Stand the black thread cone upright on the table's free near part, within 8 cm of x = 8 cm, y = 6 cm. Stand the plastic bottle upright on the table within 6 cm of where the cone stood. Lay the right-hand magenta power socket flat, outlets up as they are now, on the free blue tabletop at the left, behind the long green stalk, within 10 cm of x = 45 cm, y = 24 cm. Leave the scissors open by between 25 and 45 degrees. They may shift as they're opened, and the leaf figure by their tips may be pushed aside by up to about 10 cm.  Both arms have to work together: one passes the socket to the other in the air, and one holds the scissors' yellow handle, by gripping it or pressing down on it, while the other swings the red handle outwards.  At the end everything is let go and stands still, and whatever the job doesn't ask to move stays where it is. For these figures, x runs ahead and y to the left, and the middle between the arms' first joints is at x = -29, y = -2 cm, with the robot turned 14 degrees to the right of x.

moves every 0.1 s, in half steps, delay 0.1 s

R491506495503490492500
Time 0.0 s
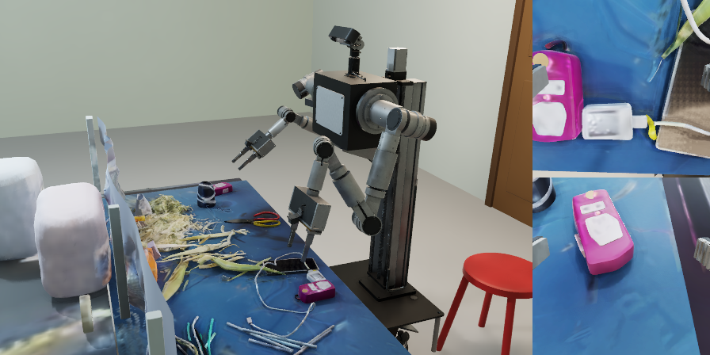C520 R469678794425562476468498595092e576658850 L524680595476596489465502593092e580662610

R483516489506480483500
R469522485513466475500
R459526479515456469500
R463516484511466474500
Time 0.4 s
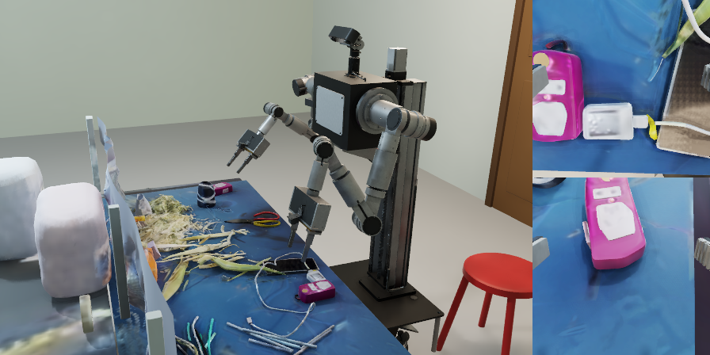C520 R463683790445576466444498583092e554660854 L524680595476596489465502593092e580662610

R474510489509476482500
R490506492503488491500
hold
R502504501
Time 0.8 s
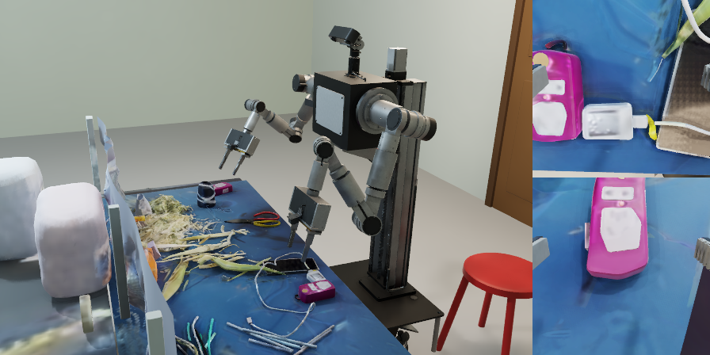C520 R459683788455581463436499577092e536660855 L524680595476596489464502593092e580662610

R500504500
R502504501
hold
hold
hold
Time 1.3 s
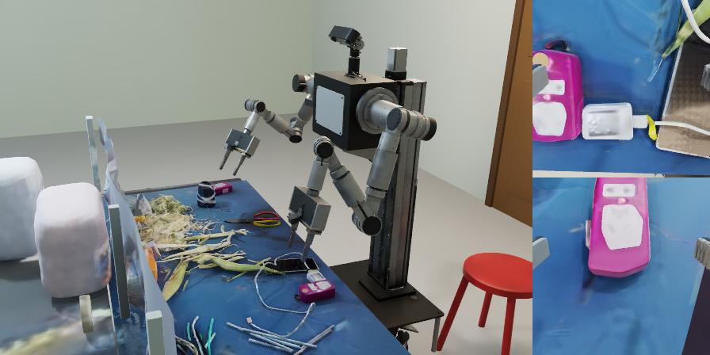C520 R459684788455582463436499577092e538661855 L524680595476596489464502593092e580662610

hold
R497522497
R494544493
R492562493
R491574490
R495560492500502500485
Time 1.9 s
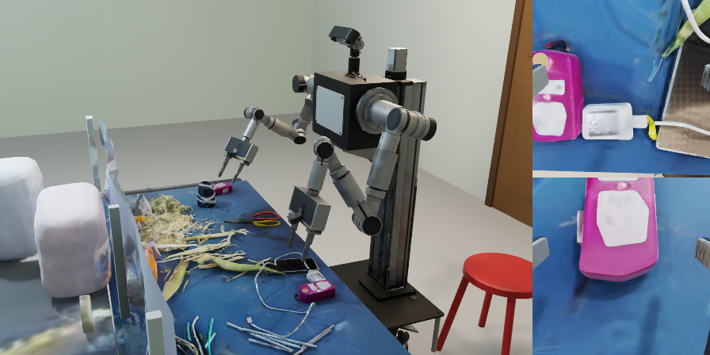C520 R457696787455581463436500577092e542662853 L524680595476596489464502593092e580662610

R498544495500502500485
R499522497500500500460
R500506500500500500460
R500500500500500500460
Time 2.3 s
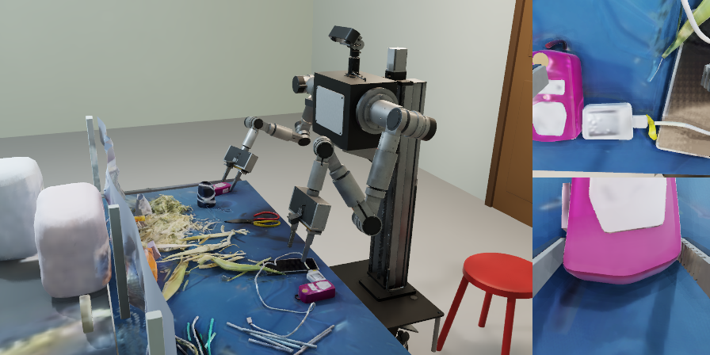C520 R457702786455582464436500577061e546663852 L524680595476596489464502593092e580662610

R500500500500500500460
R500500500500500500460
R500500500500500500460
hold
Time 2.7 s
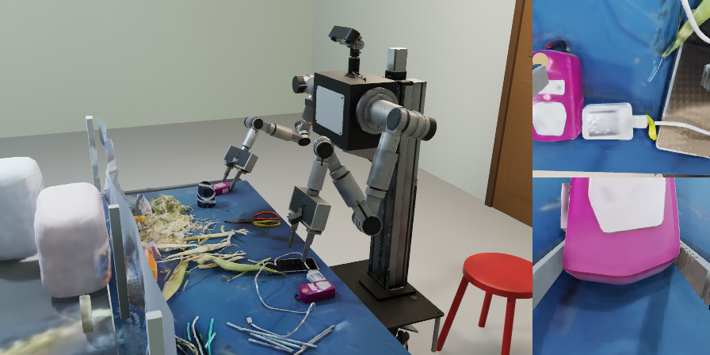C520 R457702786455582463436500577061e544663853 L524680595476596489464502593092e579662610

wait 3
R500482500500494500490 L491494518501508503500
R500462500500488500490 L483490536503518503500
R500430500500480500490 L469484561502530505500
R498406499499474502490 L457476582504540508500
R497392497499468502490 L452472597505548510500
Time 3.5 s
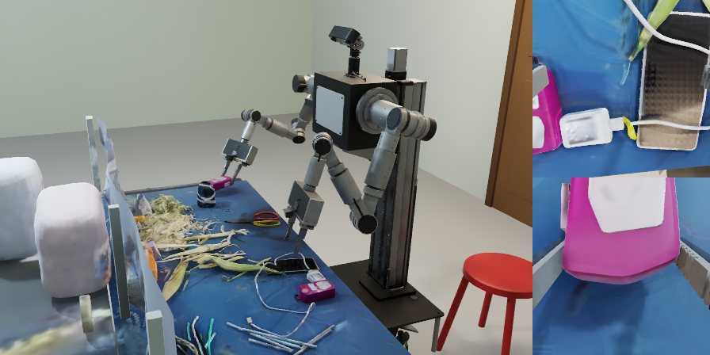C520 R458689786461582458426500567061e535659855 L518677608471596497485499599092e575661613

R499384496500466500490 L450470603507550511500
R504400459499462502490 L446468606507550511500
R510420425499456502490 L446468606507550511500
R516456399499458502490 L448468607507552511500
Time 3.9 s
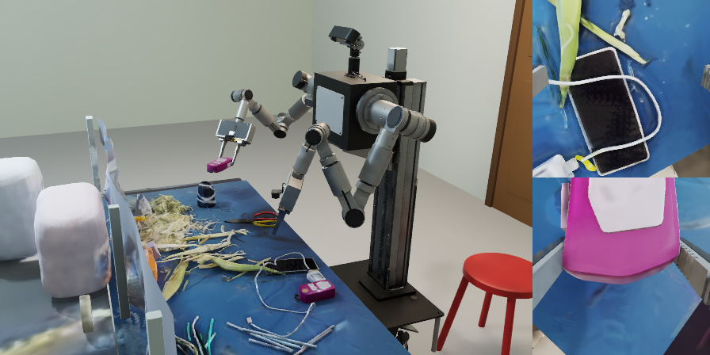C520 R460668778476582448409500542061e515654851 L507670631466593514524494597092e567657617

R517484385499464502490 L449468605505552510500e460472511
R522496380500466500490 L449468605505550510500
R520496382499466502490 L449468605507550511500
R520498382500466500490 L448468607507552511500
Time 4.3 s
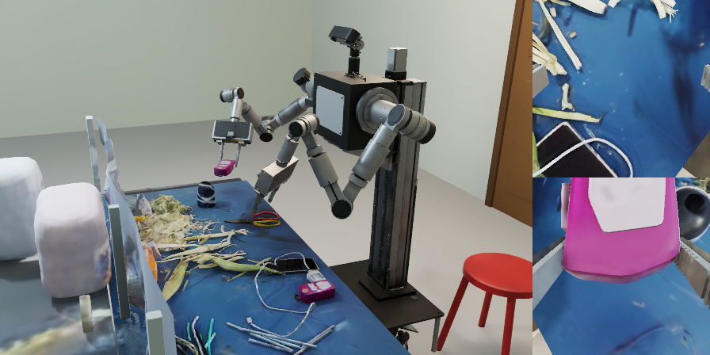C520 R464666753490582444401499516061e500653833 L495664654468589532561494579092e557651621

R522498382500466500490 L448466607507550511500
R522496380498466499490 L449466605507550511500
R522496380498466499490 L449466605507550511500
R520498392500468500490 L452470595505546508500
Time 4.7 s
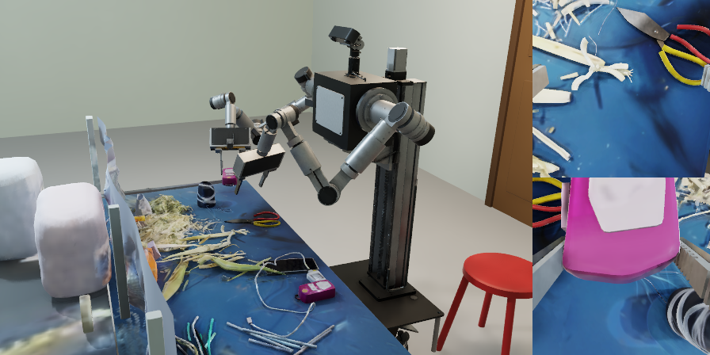C520 R469666727506582443400500490061e492651814 L484657677477585547587496549092e548641626

R519498402500472500490 L457472589504542508500
R513496428500480500490 L470476564504530508500
R509498452500486500490 L480484542502520505500
R504498478500494500490 L489492519501510503500
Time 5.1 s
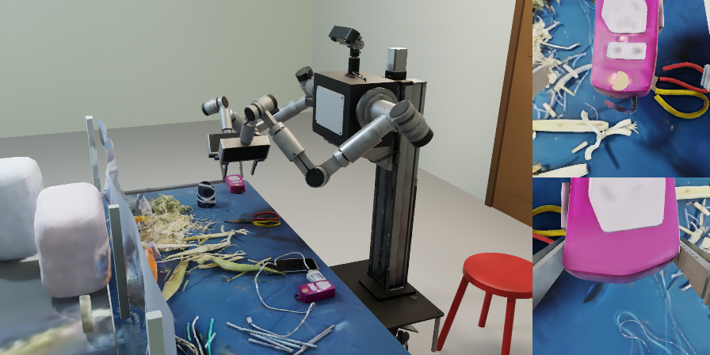C520 R472666711515582445403500474061e488647801 L477653692485583554596500527092e541632631

R502498494e506504489 L499498504
Re507506494
hold
hold
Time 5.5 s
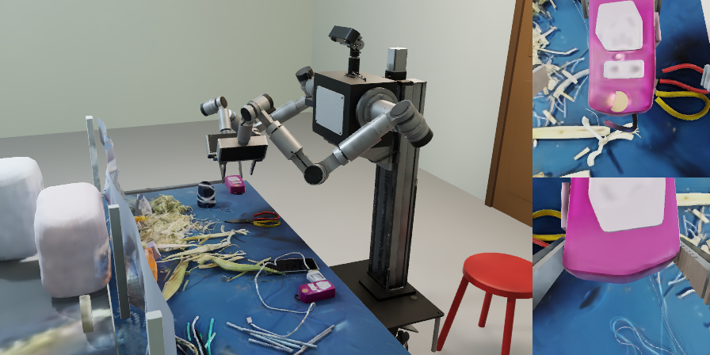C520 R471666711514582445403500474061e488646798 L477653692485582555597500526092e540631632

hold
L497516508
L494532517501498498500
L492546523
L491554524
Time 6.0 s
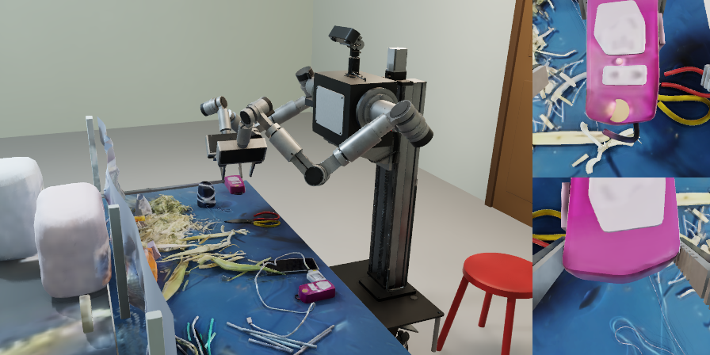C520 R471666711514582445403500474061e488646798 L475658695485582555596500526092e541633633

L496546518498498499480
L498536512498498499480
L498518506500500500460
L499504502500500500460
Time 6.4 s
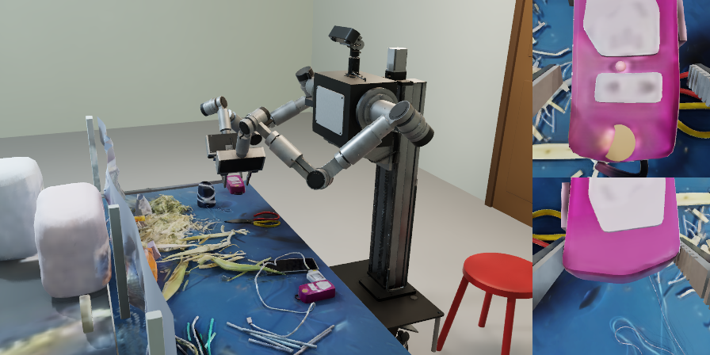C520 R471666711514582445403500474061e488646798 L475666698485583554596499527064e542636635

L500502500500500500460
L500500500500500500460
L500500500500500500460
L500500500501500498460
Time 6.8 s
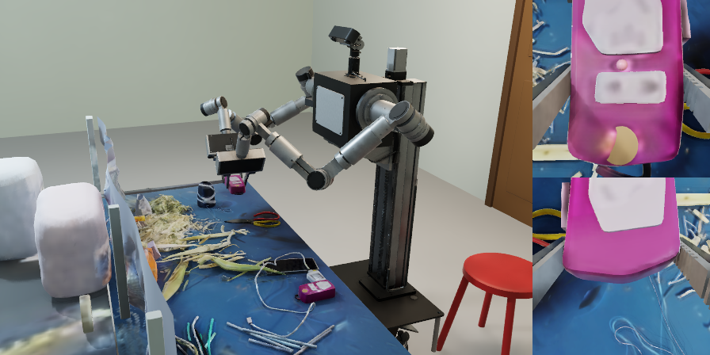C520 R471666711515582445404499473061e488646798 L475666698485583554596500527057e543636635

hold
hold
hold
hold
R500500500500500500515
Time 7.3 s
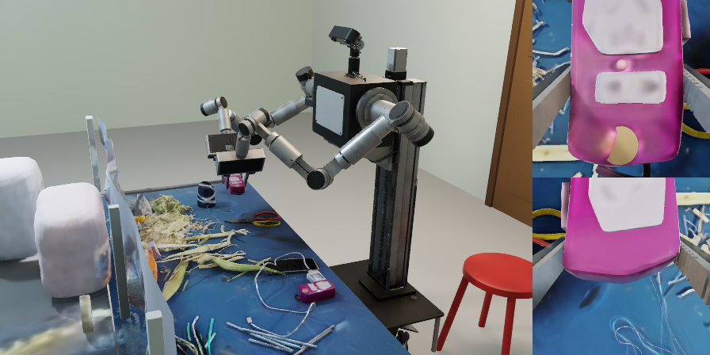C520 R471666711514582445403499474061e488646798 L474666698485583554596499527057e542636635

R500500500500500500515
R500500500500500500512
hold
hold
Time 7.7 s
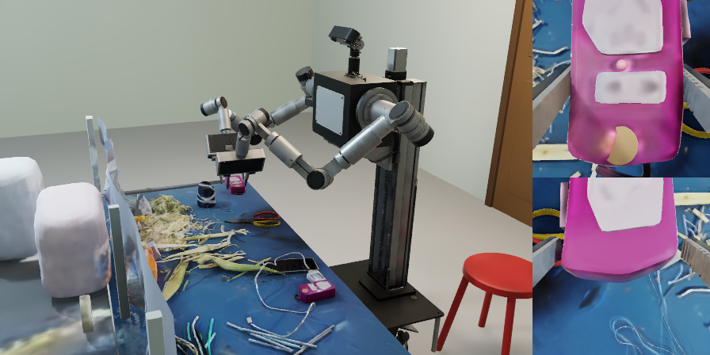C520 R471666711514582445403499474076e489647800 L475666698486583554596499527057e544637634

hold
R494496517497508501506 L504500478499492502490
R490492534497514501506 L508502454499482502490
R477494562498526499512 L510504421500468500490
R466494581496536501510 L509504393500458500490
R452510591496540501500 L500508377500454500490
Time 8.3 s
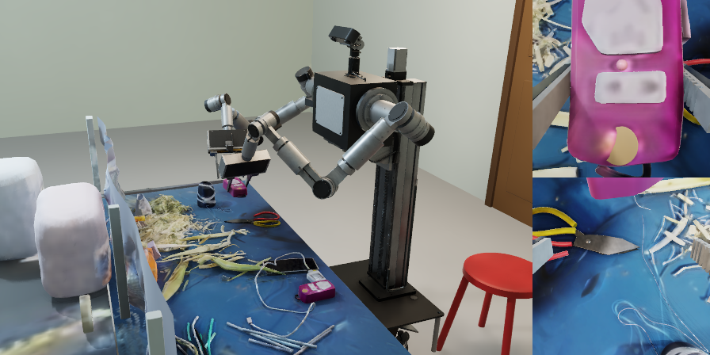C520 R467664722503580440400499492091e492651809 L476665683473582550588500548057e549643628

R442522596496544501500 L492508371500452500490
R439526597496546501500e550534572 L489508368500452500490
R439530597496544501500e554530567 L489508368500452500490
R447528587496540501500 L489508368498450499490
